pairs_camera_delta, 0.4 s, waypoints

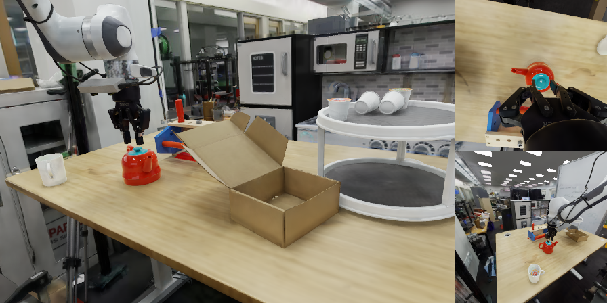R -267 -30 847, 6 96 28, -88 -8 47, 44. Camera 326, -8 -95 -30

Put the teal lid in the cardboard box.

position x=+6 y=+20 z=+13 rotation rx=+1.3 ry=+0.3 rz=-1.0 grip=-1
